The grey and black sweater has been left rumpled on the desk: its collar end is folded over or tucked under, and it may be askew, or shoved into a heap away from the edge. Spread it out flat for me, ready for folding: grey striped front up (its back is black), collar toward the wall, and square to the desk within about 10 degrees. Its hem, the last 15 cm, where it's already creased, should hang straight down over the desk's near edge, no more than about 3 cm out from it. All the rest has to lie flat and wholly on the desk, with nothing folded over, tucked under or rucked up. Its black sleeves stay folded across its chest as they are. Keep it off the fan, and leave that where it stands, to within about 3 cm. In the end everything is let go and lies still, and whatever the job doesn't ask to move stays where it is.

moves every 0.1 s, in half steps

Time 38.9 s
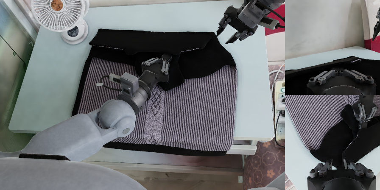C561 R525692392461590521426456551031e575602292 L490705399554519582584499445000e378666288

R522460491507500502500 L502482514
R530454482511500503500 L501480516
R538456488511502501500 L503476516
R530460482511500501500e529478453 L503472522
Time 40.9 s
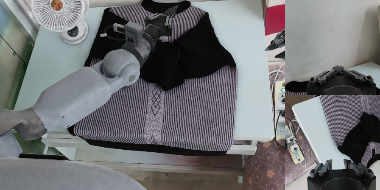C561 R551678367463584540425447540031e591593251 L496690428554519582584500445000e390657308

R497486509 L506504517
R497486509 L502506514
R497486509 L502504512e503488516
R498490507 L501504510e502486518
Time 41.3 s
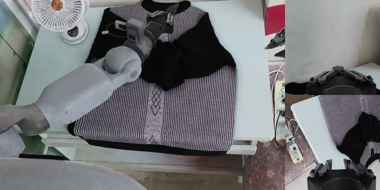C561 R551677368462583541425447539031e591593251 L497691431554519582584499445000e392655310

R499494504e500488500 L502504512
R501496502e500488500 L499508511
L502504506
hold
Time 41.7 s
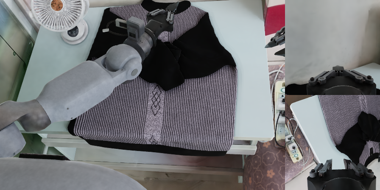C561 R551676368462583542425446539031e591592251 L497691433554519582584500445000e392654312

hold
hold
hold
hold
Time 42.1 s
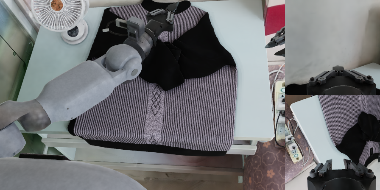C561 R551676368462583542425446539031e591591251 L497692433554519582584500445000e392654311

hold
hold
L474498483498488501540
L448496469496476501540
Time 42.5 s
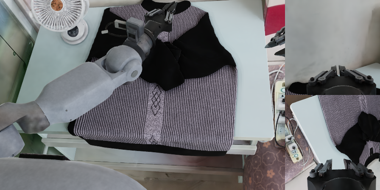C561 R551676368462583542425446539031e591591251 L493691432548520585587500451017e391655310

L457498464497480499537
L458494463497480499518
L442494464496474501507
L455496466498480501500
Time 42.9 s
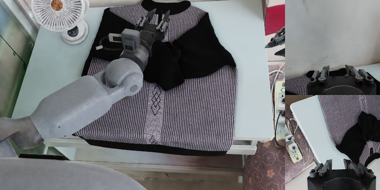C561 R551676368462583542425446539031e591591251 L483690425533522592594500466044e386659303

L455496466498482501500
L440498465496476501500e479512475
L447498467496478499500e483508480
L451500467496482499500
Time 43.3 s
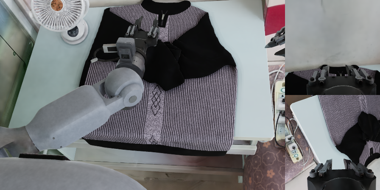C561 R551676368462583542425446539031e591591251 L472689419519524595598499481044e384662299

L440504465496480501500
L434506467496478501500
L436506466496478499500
L432504467496478499500
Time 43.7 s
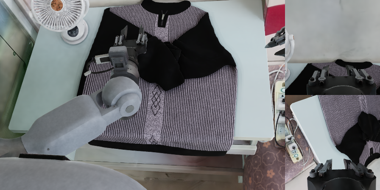C561 R551676368462583542425446539031e591591251 L459690412503526596600499497044e381664294

L430506466494478500500
L458504480496488501500
L457506485497488499500
L437512481496484499500
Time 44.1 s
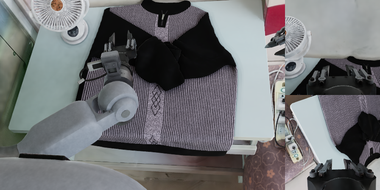C561 R551676368462583542425446539031e591591251 L449691408493529595600499508044e379666289

L427516476494482500500
L427518484494486500500
L428522492494490500500
L427524496494490500500
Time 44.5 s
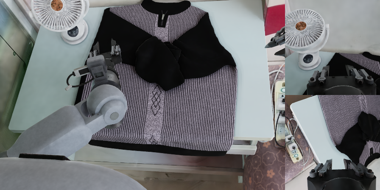C561 R551676368462583542425446539031e591591251 L435695405484533593599500517044e374666285

L454514496496494499500e490506476
L464512499496496499500e493506477
L464516499496496499500
L463514502
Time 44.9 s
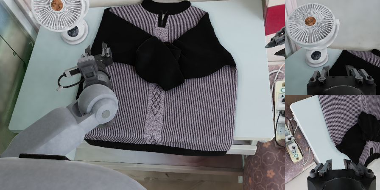C561 R551676368462583542425446539031e591591251 L428698405482536592598500519044e372666282

L469512502496498499500
L475512500
L479506501
L480508498
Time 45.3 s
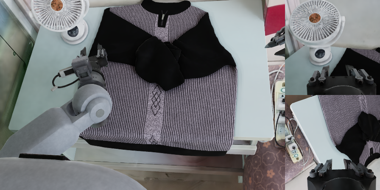C561 R551676368462583542425446539031e591591251 L424700406482538591598499520044e369666281

L481508500498498501500
L481506500e499502490
L481506500
L487506498
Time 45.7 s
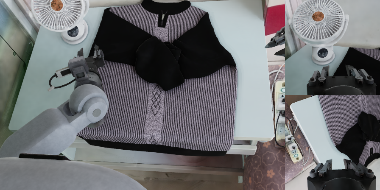C561 R551676368462583542425446539031e591591251 L422701406481538591598499520044e368666280

L493504498
L494502500
L494502500
L493502498
L493502498
hold
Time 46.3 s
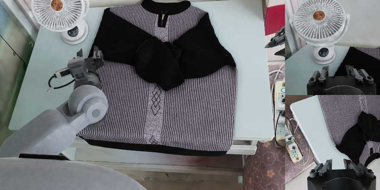C561 R551676368462583542425446539031e591591251 L421701406481538590598500520044e368666280

hold
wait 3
L497520516493502498500
L495536529489504497500
L488524529494502500500
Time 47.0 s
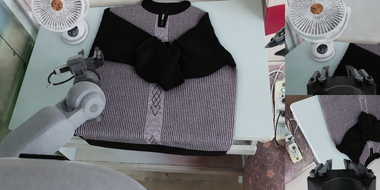C561 R551676368462583542425446539031e591591251 L420706409483543589598500519044e368665281

L490520522496502499500
L495526518
L492524520496500501500
L496518514
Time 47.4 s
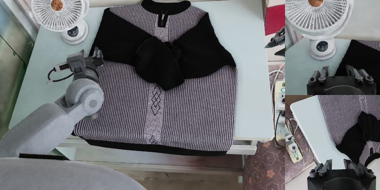C561 R551676368462583542425446539031e591591251 L419710412484545588598500518044e368665283

L502512512497502499500
L501516508
L500520506
L499522504
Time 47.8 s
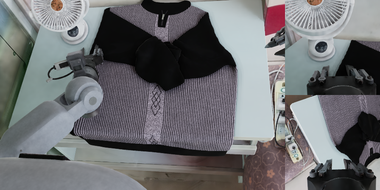C561 R551676368462583542425446539031e591591251 L419711414485545588599499517044e369664284

L499526503
L500528500494502502500
L501526496494502502500
L502524493494500500500
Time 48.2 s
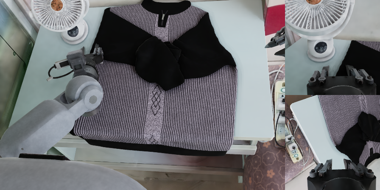C561 R551676368462583542425446539031e591591251 L418712416485544588599499517044e369664285

L501522491
L501522491
L501522491
L501522491
L501522491
L501522491
L501522491
L501522491
L501522491
L501522491
L501522491
L501522491494500502460
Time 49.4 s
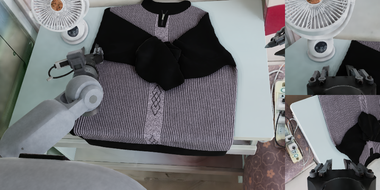C561 R551676368462583542425446539031e591591251 L419712416485545588599498517039e370664285

L501522491494500502460
L497522490494500502466
L493522492494500502485
L498514492
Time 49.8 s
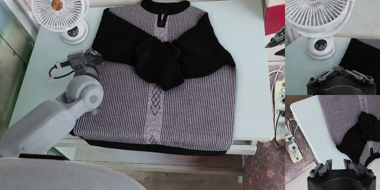C561 R551676368462583542425446539031e591591251 L418713415485546587599499517000e370664285

L503510495
L503508495
L501506496
L501506497
L501504497
L501504497
L501504497
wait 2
Le518514479
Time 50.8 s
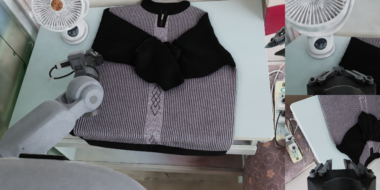C561 R551676368462583542425446539031e591591251 L418714415485547587599500517000e371665284

Le538528460
Le548532453
Le543524463
hold
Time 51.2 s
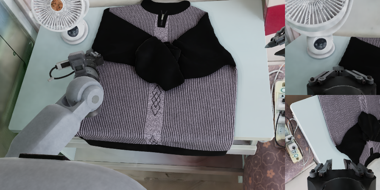C561 R551676368462583542425446539031e591591251 L419714415485547587599500517000e378670277

hold
hold
hold
L497482484503504501500
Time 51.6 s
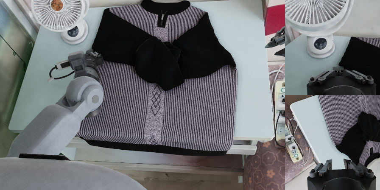C561 R551676368462583542425446539031e591591251 L419714414486547587599500516000e377670276

L496464468504508501500
L495460459506508500500
L498458467508506499500
L496460476508506499500
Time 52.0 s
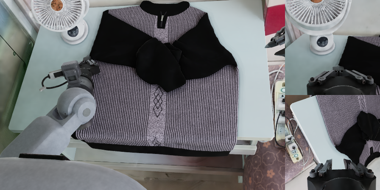C561 R551676368462583542425446539031e591591251 L418711405490546588599500511000e371669269

L494466483508504499500
L494470487508502499500
L495472491506502500500
L496474495
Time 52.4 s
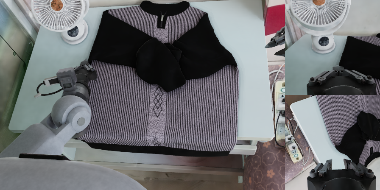C561 R551676368462583542425446539031e591591251 L417710400492545589600500508000e367668265

L497474497506502498500
L495474497506502500500
L493474498506500500500
L496474499506500500500
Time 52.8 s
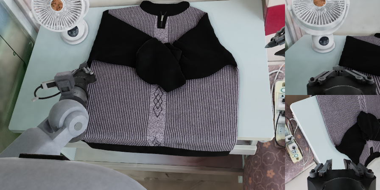C561 R551676368462583542425446539031e591591251 L417709398494544589600500507000e365668263

L496476506506500500500
L495478510506498498500
L497478511
L497478511
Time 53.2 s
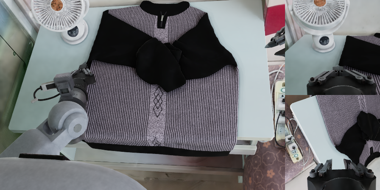C561 R551676368462583542425446539031e591591251 L417709397494544590600500507000e364668262

L497478511
L496478512
L497482511
L499486509
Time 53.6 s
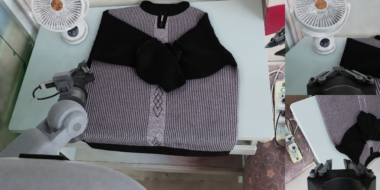C561 R551676368462583542425446539031e591591251 L417707398494543590600500507000e364668262

L499492504
L499496503
hold
hold
L500508500496502501540
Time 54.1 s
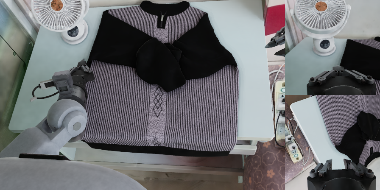C561 R551676368462583542425446539031e591591251 L417706398494543590600500507004e364668262

L501516497494504500540
L500522500494504500537
L496526501494502502518
L498522501496502501507
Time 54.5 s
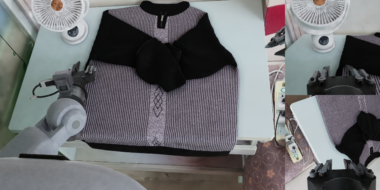C561 R551676368462583542425446539031e591591251 L417710398495546589600500505043e364667263

L500518500
L500518500
L500522500
L502526499
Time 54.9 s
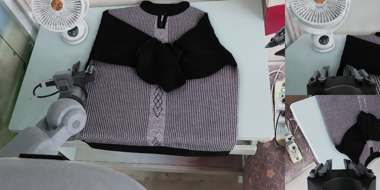C561 R551676368462583542425446539031e591591251 L416711400495545589600500505044e364667264

L503530497
L504528494
L503526491494502500500
L505524490494502500500
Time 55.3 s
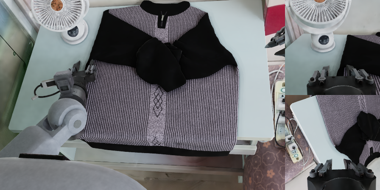C561 R551676368462583542425446539031e591591251 L416712401495544590600499506044e364668264

L505524490494502500500
L503522491
L503522489
L503522489
L503522489
L504522488
L504522488
L503522489
L503522489
L503522489
L503522489
L504522488494502502460
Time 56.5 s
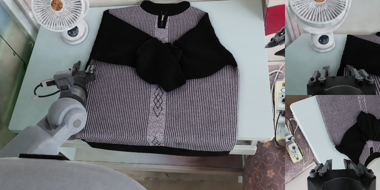C561 R551676368462583542425446539031e591591251 L416712401496545589600499505039e364668264

L504522488494502502460
L501522489496502501467
L497520490496500501486
L495518491496500501492
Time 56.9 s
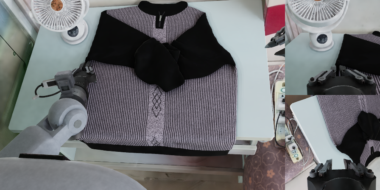C561 R551676368462583542425446539031e591591251 L417712400497545589600499504009e364668264

L498516492496500501492
L498516492496500501492
L498514492
L498514492
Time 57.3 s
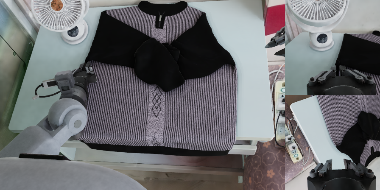C561 R551676368462583542425446539031e591591251 L417713400497545589600499504009e364668264

L498514492
L498514492
L498514492
L498514492
L498514492
L498514492
L498514492
L498514492
L498514492
L498514492
L498514492
L501508489
L506502485498498501492
L511496482498496501492
L515492482
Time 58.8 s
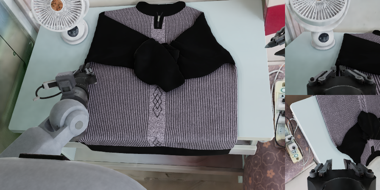C561 R551676368462583542425446539031e591591251 L417712398494546588600500507009e365668263

L516494491
L513496496
L512496498
L512496498
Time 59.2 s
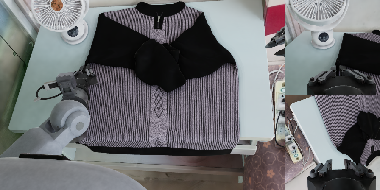C561 R551676368462583542425446539031e591591251 L417712397493547588600500507009e365668263

L512496498
L512496498
L510496499
L506496500
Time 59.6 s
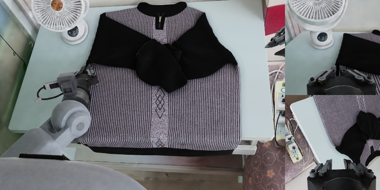C561 R551676368462583542425446539031e591591251 L418712397494547588600500507009e366668263

L503496501
hold
hold
hold
